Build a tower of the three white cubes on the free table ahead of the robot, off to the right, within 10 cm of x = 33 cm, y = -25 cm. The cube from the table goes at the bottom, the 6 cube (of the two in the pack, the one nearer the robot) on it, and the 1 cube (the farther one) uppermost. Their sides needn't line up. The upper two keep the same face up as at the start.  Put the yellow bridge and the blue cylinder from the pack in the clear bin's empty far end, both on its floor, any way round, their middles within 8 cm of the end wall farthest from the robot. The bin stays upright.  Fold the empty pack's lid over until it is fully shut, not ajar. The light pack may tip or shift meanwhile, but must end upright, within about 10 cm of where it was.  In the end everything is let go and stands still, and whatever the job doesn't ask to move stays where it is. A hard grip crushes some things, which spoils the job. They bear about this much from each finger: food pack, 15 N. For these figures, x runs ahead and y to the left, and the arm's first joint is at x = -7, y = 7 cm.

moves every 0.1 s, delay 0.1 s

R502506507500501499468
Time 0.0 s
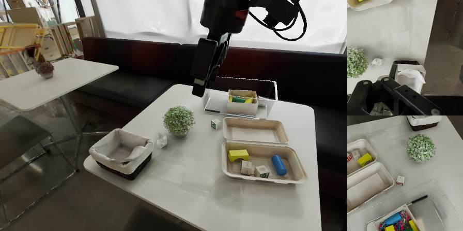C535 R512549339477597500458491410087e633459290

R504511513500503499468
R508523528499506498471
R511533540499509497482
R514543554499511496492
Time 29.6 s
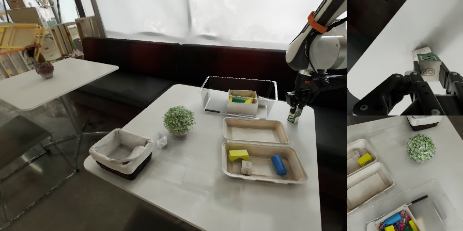C535 R620621418499600503402500479030e616471338

hold
hold
hold
R500499499500500500526
R500499499500500500526
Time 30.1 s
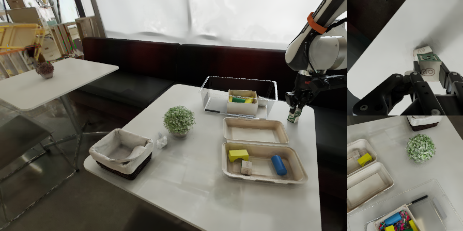C535 R620621418499600503402500479030e616471338

R500499499500500500526
R500499499500500500518
R500499499500500500508
hold
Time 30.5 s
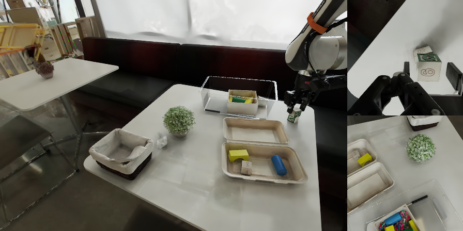C535 R620621418499600503402500479056e616471338

hold
R500489499
R500479499
R497459495
R494440490499501500500
R476439470498506500500
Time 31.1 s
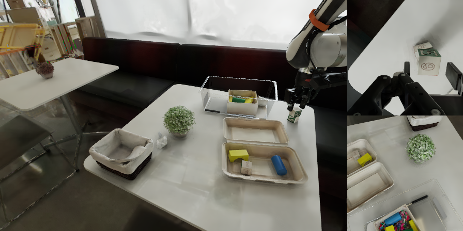C535 R620617419499600504402500478055e617469335

R459445452498511501500
R444467435497514501500
R438486425497516500500
R437500422497516500500
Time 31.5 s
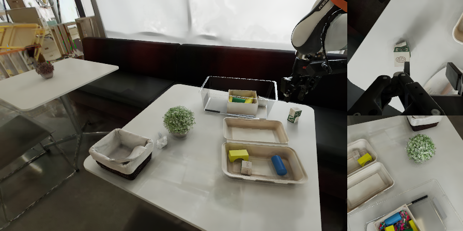C535 R609604411499600504401499486055e620463322

R438506424498517499500
R439507429499517499500
R440507432500517499500
R440507434500517500500
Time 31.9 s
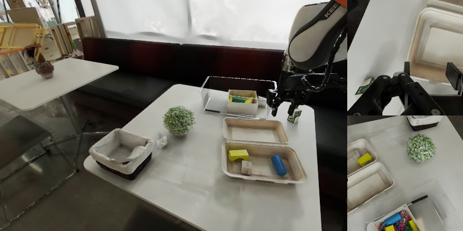C535 R588607391499600500400499501055e620460313

R440507435500517500500
R441507435500517499500
R440507435500518499500
R444507440500517500500
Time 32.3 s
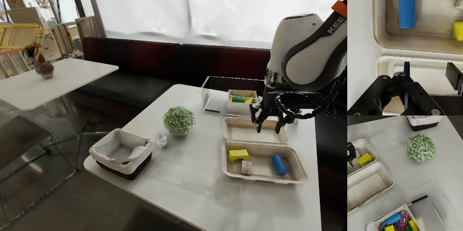C535 R569610372500600500401500515055e617460310

R447508444500516500500
R459508456500514500500
R468509465499512500500
R481507479499509499500
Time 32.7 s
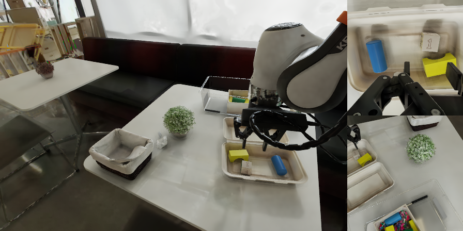C535 R553612356499600500404499527055e613460307

R490505490499507499500
R495503496500505499500
R497501498500504499500
R497501498500503499500
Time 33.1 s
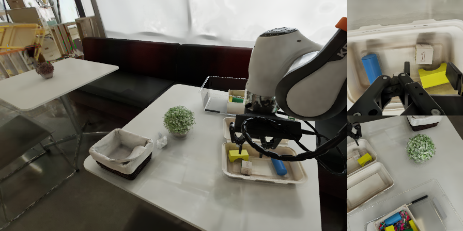C535 R550613353499600500405499531055e611461308

R497501498500503499500
R498501498
R499501499
hold
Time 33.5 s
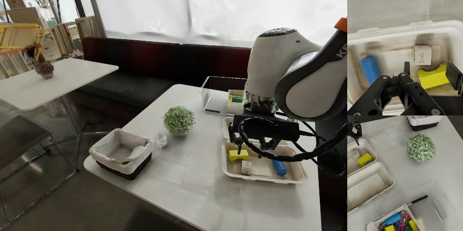C535 R550613352499600500406499534055e611461308

hold
R502500501
R502499501
R502499501
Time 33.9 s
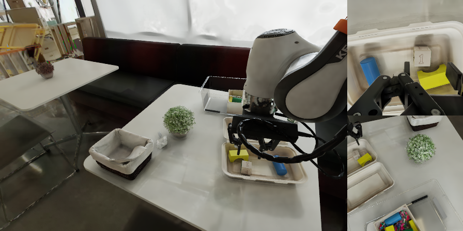C535 R549613352500600500406500534055e611461308

R502499501
R502499500
hold
hold
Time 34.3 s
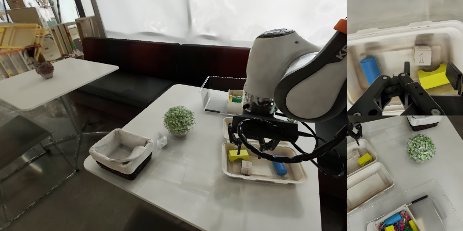C535 R550613353500600500406500534055e611461308

hold
hold
R500508500
R499518501500499500500
R499526501
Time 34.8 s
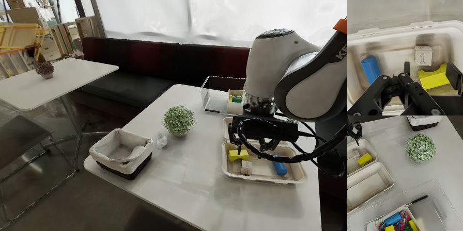C535 R550614352501600500406501533055e610461309

R497530502
R496530502
R495525502
R494521502
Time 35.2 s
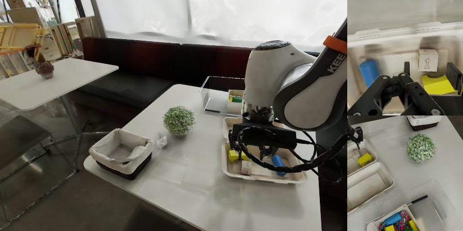C535 R551620352502600499405502533055e605463313

R494517503
R494515502
R495514502
R495514502
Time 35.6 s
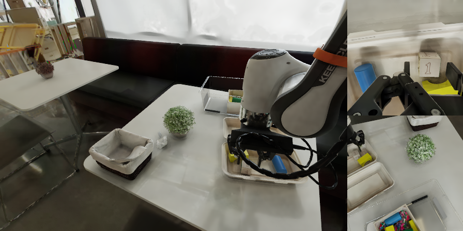C535 R551624352502600499405502532055e601465316

R496514502
R496511502
R496508501
R495505501
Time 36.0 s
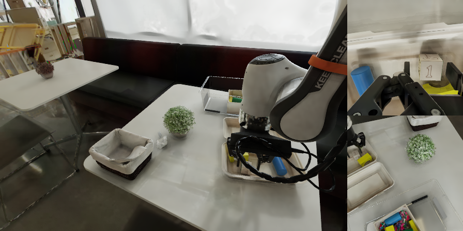C535 R551627352502600499405503532055e599466318

R495504501501500503500
R495503501501500503500
R496503501
R498503500501500502460
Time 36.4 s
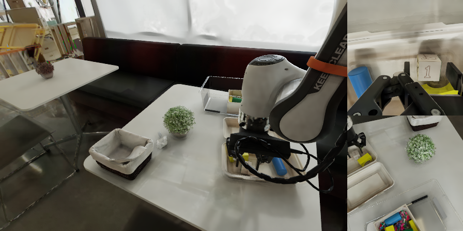C535 R550627353501600499405501532055e599467319

R499503499500500501460
R500502499500500501460
R501500499500500500460
R501499499500500500468
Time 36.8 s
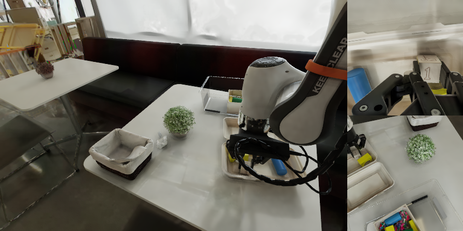C535 R549628353500600500405500532031e598467319

R501499499500500500470
R501499499500500500470
R501499499500500500470
hold
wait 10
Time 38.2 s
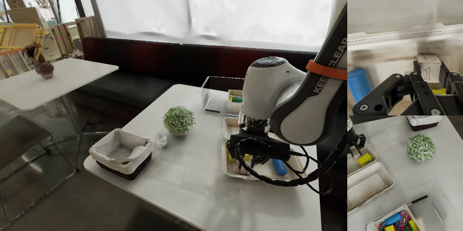C535 R549628353500600500405500532030e598467319

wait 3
R499490501
R500481501
R501462501
R503446501
R513432509499496500490
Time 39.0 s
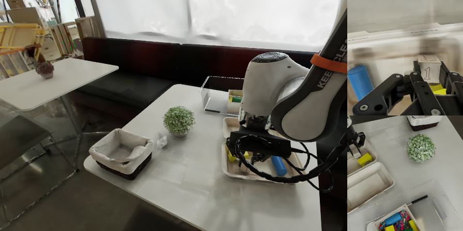C535 R549624353500600500406500533030e602465316

R523424517499491500490
R541439531499483500490
R554456542499478501490
R563478549498474501490
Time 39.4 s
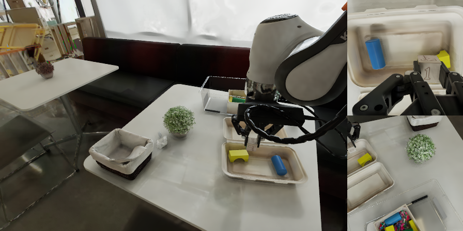C535 R554605360501600501403500525030e617459305

R566494553498472500490
R565502555498471500490
R564505556499470499490
R562506559499470499490
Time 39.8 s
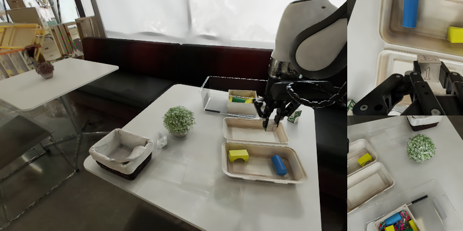C535 R574602375499600501400499500030e625459303

R561507563499470499490
R560508566500470498490
R561510568499470498490
R557510565499472498490
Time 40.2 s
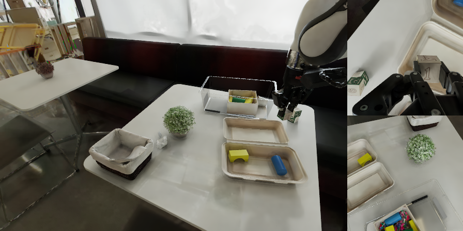C535 R593602390498600501404499472030e626459308

R552510561499474498490
R541510551499478498490
R532509542498482498490
R519507529498488499490
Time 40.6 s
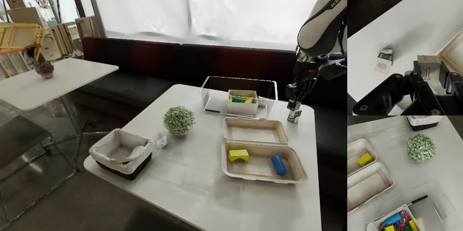C535 R608603404499600502413500451030e623461316

R510505520498492499490
R505504513498495500490
R503503510498497500490
R503502509498498500490
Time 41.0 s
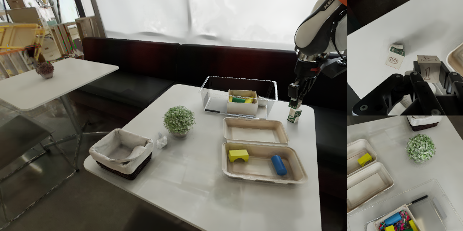C535 R611605408500600501416501445030e621462320

R503502509
R503502508
R502502506
R500502503
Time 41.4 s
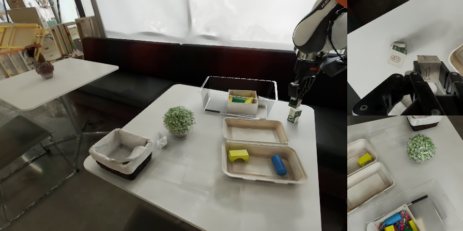C535 R612605410500600500417500444030e621463321

hold
R498500499
R498499498
R499499498
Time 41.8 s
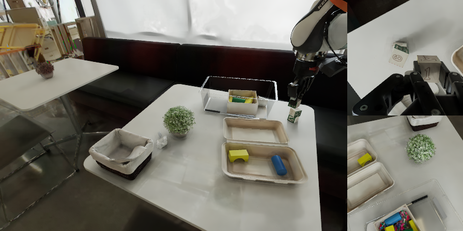C535 R612605411500600499417500444030e620463323

R500499499
R500499499
R500499499
R499499498
R499499498
R499499498
R506500503
R512502508
R520504514
R524505519
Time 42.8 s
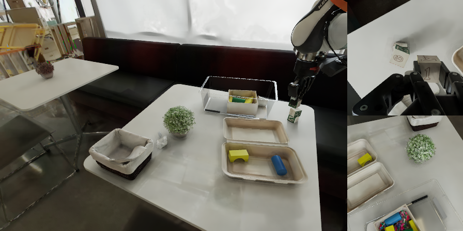C535 R613605411500600499417499445030e620463323

R521506518
R518512516
R513515513
R511517512
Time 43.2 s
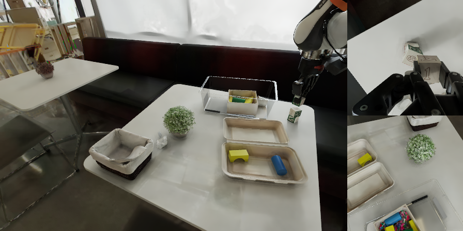C535 R618606414499600500417499445030e620464325

R510515511
R508515510
R505514509
R504515509
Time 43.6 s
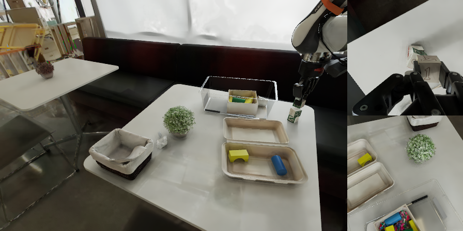C535 R619609415499600498417498445030e618465329

R503515509
R503516509
R503513509
R503510509
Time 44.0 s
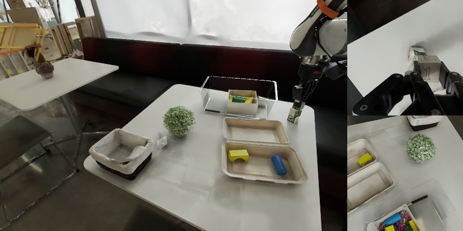C535 R620612415499600498417498445030e617467330

R502507509
R502506509
R502505507
R502504504
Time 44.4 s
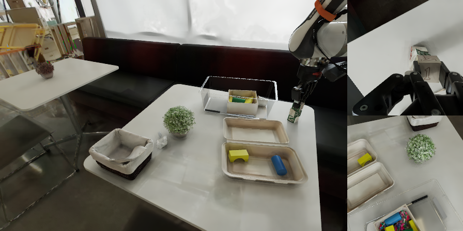C535 R620613416500600499417499444030e616467332

R501502502
hold
hold
hold
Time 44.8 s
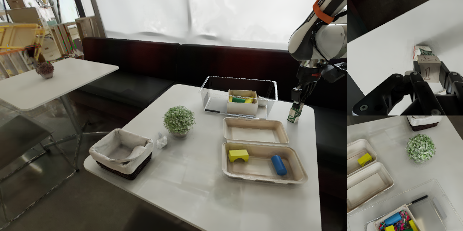C535 R621614417500600500417500444030e616468333

R499499499500500500526
R499499499500500500526
R499499499500500500526
R499499499500500500518
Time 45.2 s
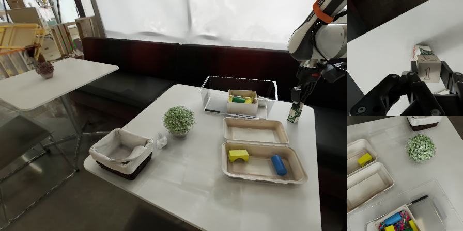C535 R620614417500600500417500444042e616468333

R500499499500500500508
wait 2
R500490499
R500480499
R496460497500499500500
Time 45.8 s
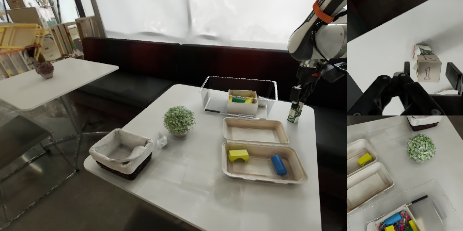C535 R620613418500600500417500444055e616468332

R494443492499498500500
R476443477499492500488
R458450462499487500488
R443474448499482500491
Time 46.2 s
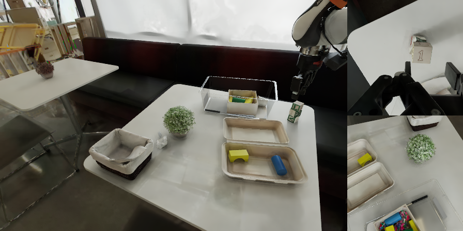C535 R616601418500600501421501439048e620464325

R435496439498479499500
R433511436498478499500
R435518439499478498500
R436519444500477498500
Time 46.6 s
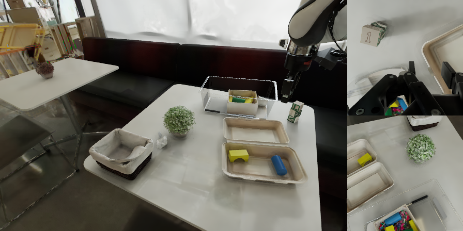C535 R596599403499600499437499422043e622461315

R437518446501477499500
R437517448501476499500
R438518449501476499500
R438519450501476499500
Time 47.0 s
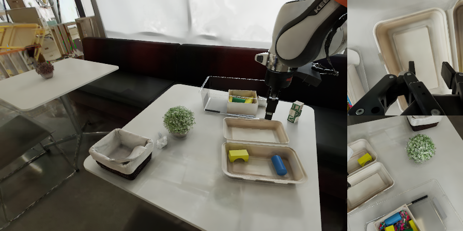C535 R575604387499600499457499410043e618460313

R437521451501475499500
R441522455501477499500
R445522459500478499500
R456519469500483499500
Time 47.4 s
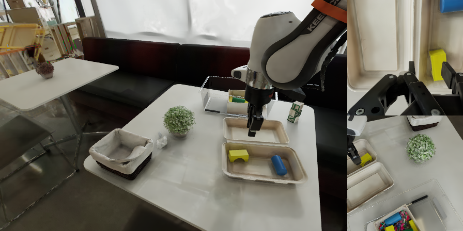C535 R555608372500600500481500402043e612461312

R465515478500486500500
R479511490500492500500
R489507497500495500500
R496505501
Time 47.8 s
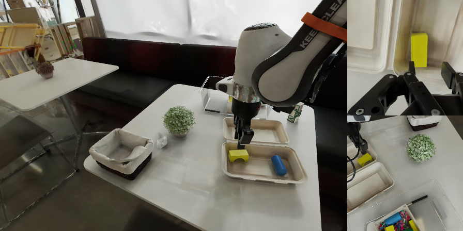C535 R545612365500600500494500400043e607463313

R498503502
R498503502
R498503502
R499503501
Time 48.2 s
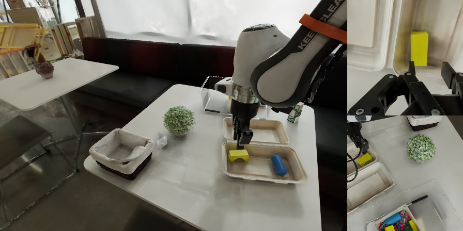C535 R545612365500600501496501400043e606463313

R499503501
R500502501
hold
hold
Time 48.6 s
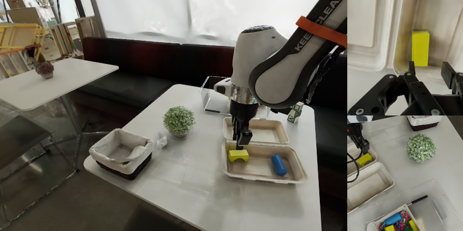C535 R544613365500600500496500400043e605463314

hold
hold
R500506500
R499511500
R499516500499499500500
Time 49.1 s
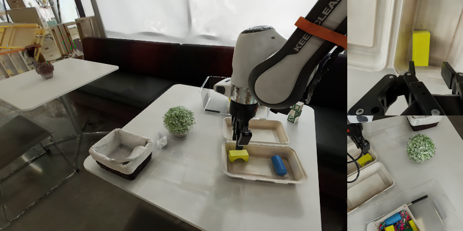C535 R544614365500600500496500400043e604463314

R500514500
R500513501
R499511501
R499510501
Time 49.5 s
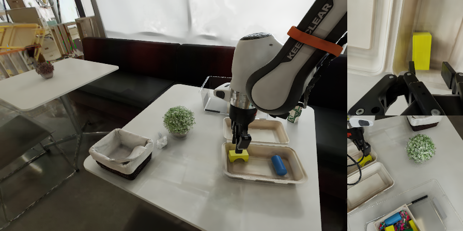C535 R544617365500600500497500400043e601465316

R499511501
R499511500
R499510500
R499507500
